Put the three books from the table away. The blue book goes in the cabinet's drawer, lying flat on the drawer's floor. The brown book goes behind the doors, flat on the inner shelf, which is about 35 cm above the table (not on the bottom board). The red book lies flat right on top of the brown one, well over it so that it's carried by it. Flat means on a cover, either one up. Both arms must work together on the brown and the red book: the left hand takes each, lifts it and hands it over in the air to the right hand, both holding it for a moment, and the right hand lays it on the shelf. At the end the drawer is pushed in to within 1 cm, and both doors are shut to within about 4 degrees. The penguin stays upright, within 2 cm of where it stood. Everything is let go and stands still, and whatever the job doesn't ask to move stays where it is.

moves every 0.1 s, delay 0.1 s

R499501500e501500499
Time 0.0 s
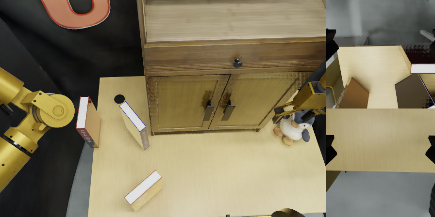C563 R607710338498600499600502502091e652659313 L369699333497600499501501600092e421646323

R499504500500500501500e502502497
R497508502500500502500e504504495
R495513502500500503500e506505492
R492516503500499504500e508505490
R491519503501499504500e510505488
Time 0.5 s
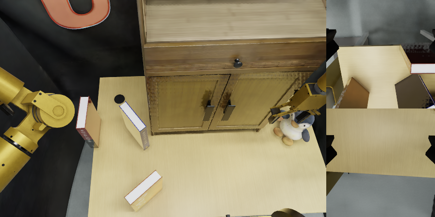C563 R603714341492600501600508505091e654660310 L369699333497600499501501600092e421646323

R490521504501499505500e511506485
R490523504501498506500e513506483
R488525505502499506500e514505482
R489526505502499506500e515504480
R490526505503498506500e516503479
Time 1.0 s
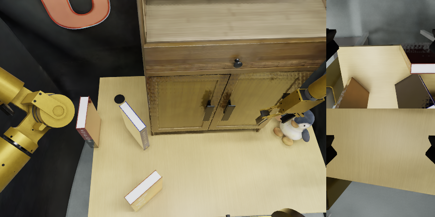C563 R594725345479598506597521511091e661662302 L369699333497600499501501600092e421646323

R491526505504499506500e517501478
R492526505504499506500e517499477
R493526505504499506500e516498478
R494525505505499506500e516496478
R496524504505499506500e516493479
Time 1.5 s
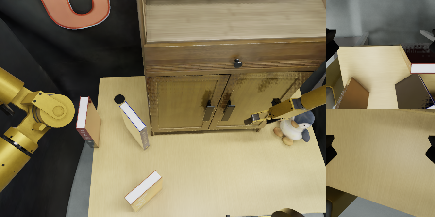C563 R586737351464592516593533518091e669662292 L369699333497600499501501600092e421646323

R498522504506499505500e516491481
R501521503506499504500e514490482
R503519502506499504500e513489484
R503518503507500503500e512487486
R505517501507500502500e511487489
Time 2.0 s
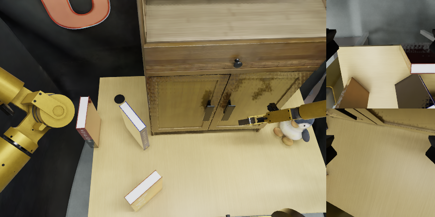C563 R583744356454584529588540526091e676656283 L369699333497600499501501600092e421646323

R504513502507499503500e510487490
R505512501507499502500e508487492
R507510501507500501500e507487495
R506508500506499501500e506487496
R506507499506499501500e505488497
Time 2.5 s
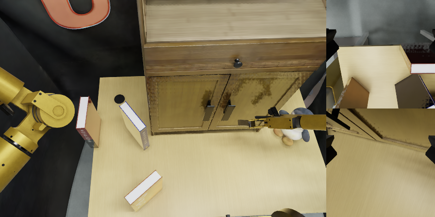C563 R583747359448576540585540535091e681650279 L369699333497600499501501600092e421646323

R507506499506500501500e505489498
R507505498505500501500e504490499
R506505497504500500500e503491500
R506505496504500500500e502493501
R504502499504500500500e501494501
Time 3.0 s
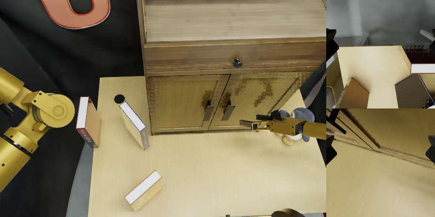C563 R585746361446568550584538539091e682645279 L369699333497600499501501600092e421646323

R504504497e501496501
R503500501502500500500e501497501
R503502499e501500499
R502503498e501501499
R502502500
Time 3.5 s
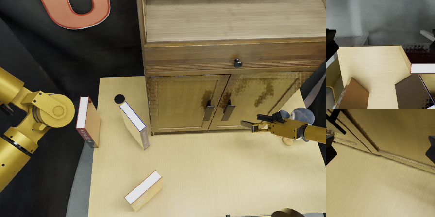C563 R585747360446567551584536541091e683643280 L369699333497600499501501600092e421646323

R502502499
R501502499
R501502499
hold
R500500500e500502498
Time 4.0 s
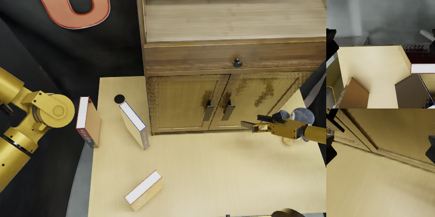C563 R586747360446567551584536541091e683644279 L369699333497600499501501600092e421646323

R499500500503500501500e500506493
R497499500506501502500e500513486
R495499498508502503500e499519480
R494498495511502503500e497523475
R492495494514502502500e494526472
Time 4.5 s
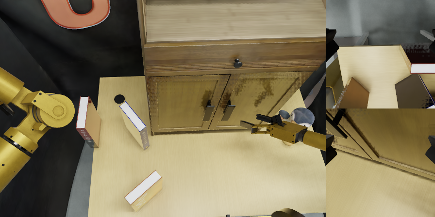C563 R584746361445560559583535543091e682651271 L369699333497600499501501600092e421646323

R490492494517504502500e489529471
R487487493519506502500e484532473
R483482490520508502500e480531479
R483480487518510502500e480523496
R485479485515513503500e487511523
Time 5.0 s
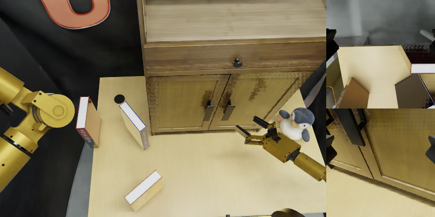C563 R577740355451535579587519545091e670674240 L369699333497600499501501600092e421646323

R485478483513514501500e499504549
R487471483515517499500e503506562
R490464481516521497500e502512567
R496464480514524495500e501517572
R503468478511526492500e497523574
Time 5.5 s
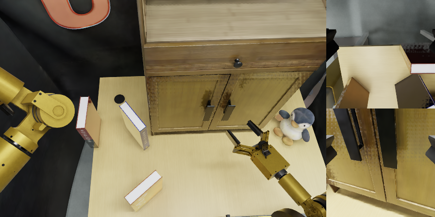C563 R566724348459514590591513539091e653685223 L369699333497600499501501600092e421646323

R508481475505526490500e490526568
R503497470498520489500e482526551
R497495474498513490500e477521527
R486487486501504499500e480513506
R494491495e488506499
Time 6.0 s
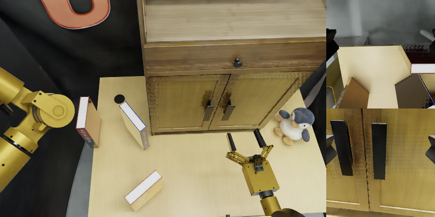C563 R567715338488512599599501512091e646693235 L369699333497600499501501600092e421646323

R496497498e495502499
R498499500
hold
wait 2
R500502509499502499500e492505502
R501509531498507498500e475515509
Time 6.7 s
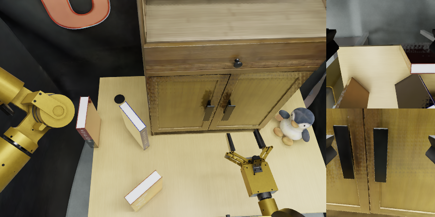C563 R567715338489512599599500511091e640696237 L369699333497600499501501600092e421646323

R498513553496511499500e457523518
R493511564495511501500e447524526
R490506558495509503500e450519526
R491501538496506503500e465511519
R495498516499503503500e484504509
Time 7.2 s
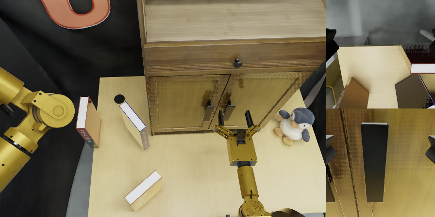C563 R565721365506522597600500494091e623703244 L369699333497600499501501600092e420647323

R498498504
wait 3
L499500501e500501500
L496501506502501502500e499505499
L492502512504503504500e498511497
L488503517506504505500e495516496
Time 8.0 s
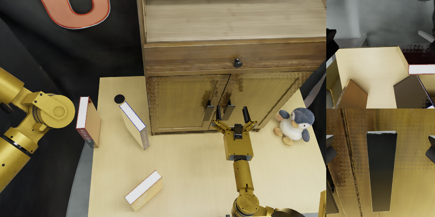C563 R564721366506522597600501494091e620704246 L368699335495600501503499600092e420648323

L486503522507506507500e494519495
L485502525508508509500e493523493
L487500529509510509500e492526491
L491499532509513510500e490528489
L496499533508515511500e490531486
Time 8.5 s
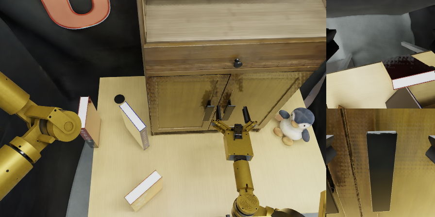C563 R564721366506522597600501494091e620704246 L362699349483597519519484597092e417659319

L504500533508518511500e489532484
L514502531507521511500e489532481
L524505527504523510500e489531480
L536510522502526509500e488530478
L545516514501527509500e488530476
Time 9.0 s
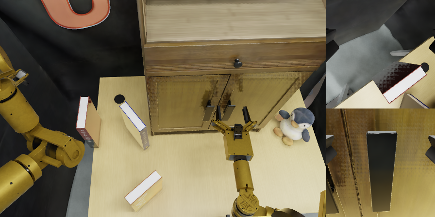C563 R564721366506522597600501493091e620704246 L372699369479588542562479576092e411676309

L553523505499528508500e489529473
L557529495496528507500e489526474
L560534484494528506500e489523474
L559537474492527505500e490521474
L556540465491525504500e492518475
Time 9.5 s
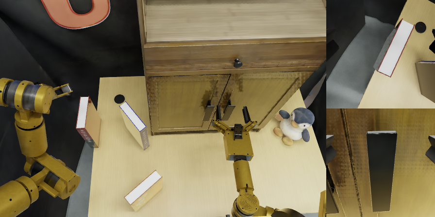C563 R564721366506522597600501493091e620704246 L404714365493590544594491534092e406689297

L550539459491523503500e492517475
L543536456491521503500e493514478
L535531458491517503500e494511481
L527526462492514502500e495508485
L518518471495510501500e496506488
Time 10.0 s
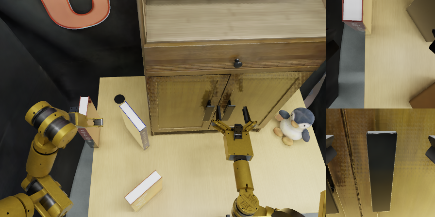C563 R564721366506522597600501493091e620704246 L427731345502595530600498500092e403695287

L509511483497505501500e497504493
L503505493e499501497
hold
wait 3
L504499502500502499500e500499502
L517494505502505498500e501497506
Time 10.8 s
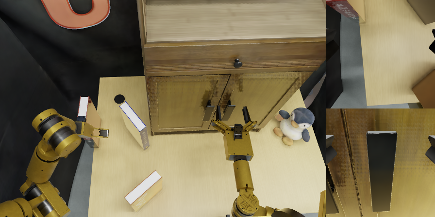C563 R564721366506522597600501493091e620704246 L430734340504596527600498494092e402696286

L533488507504508497500e504493511
L547483508505513496500e506489517
L559478505505517496500e508485522
L567476499505518496500e510481525
L571476490505520496500e511479526
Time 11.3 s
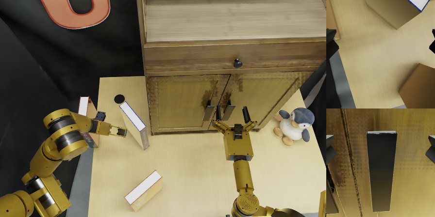C563 R564721366506522597600501493091e620704246 L457725342519593532595492469092e405690293

L570479480503522497500e511475527
L563485470502522499500e511472528
L553492462501521502500e511470528
L541500455498520504500e513467526
L527508455497518507500e512467524
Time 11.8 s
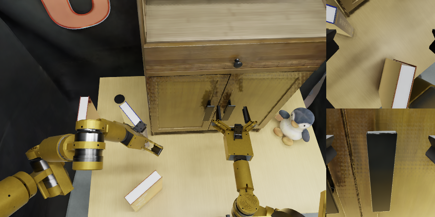C563 R564721366506522597600501493091e620704246 L489720322531593521574490434092e411676307

L512514456497515509500e511466522
L500518459496511510500e510466519
L489521465495508512500e510468516
L481521472496505512500e509470514
L477518478496502512500e507472512
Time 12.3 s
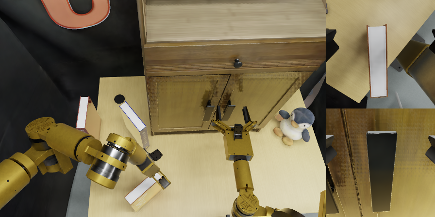C563 R564721366506522597600501493091e620704246 L488730300515599506562496421092e415660316

L476516485497500511500e506476509
L480512490498499508500e504481507
L483508494498499506500e503486505
L490504498499499504500e502492502
L497501500e502497500
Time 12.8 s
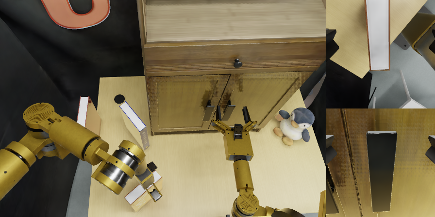C563 R564721366506522597600501493091e620704246 L479737294500600501563500422092e418651319

L500500500
hold
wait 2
L502526501500499500500e497513496
L502574501500497500500e492538486
L495584498e489543483
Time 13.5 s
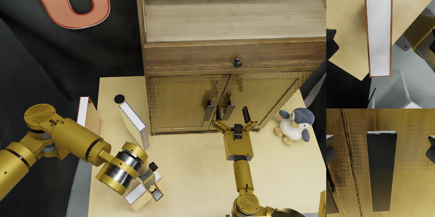C563 R564721366506522597600501493091e620704246 L481750295502600502564500424092e417654318

L490544494e493524490
L495511496
L500501500
hold
hold
R500500500500500500460 L500500500500501500460
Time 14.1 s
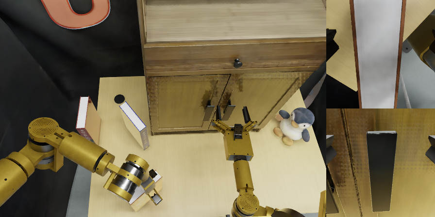C563 R564721366506522597600501493091e620704246 L479762293500600501565500424092e415663315

R500500500500500500460 L500500500500501500460
R500500500500500500460 L500500500500500500460
R500500500500500500460 L500500500500500500460
R500500500500500500460 L500500500500500500460
R500500500500500500468 L500500500500500500464
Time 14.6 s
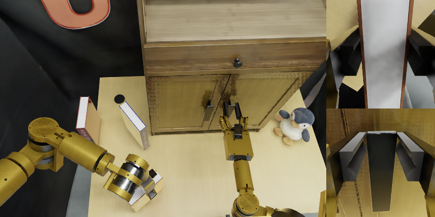C563 R564721366506522597600501493030e621704246 L478762294500600501565501424037e415663315

R500500500500500500472 L500500500500500500464
R500500500500500499472 L500500500500500500464
R500500500500500500472
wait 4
R501500494500498500490
R502500488500495500490
R504500486500495499490
R504501486500495499490
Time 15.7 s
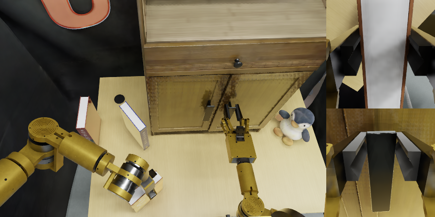C563 R564721362501522598600501499030e626703245 L478762294500600501565501424037e415663315

R503501486500495500490
R503500486500495500490
R503501486500495500490
R503501490500496499490
R504501490500496499490e519492506
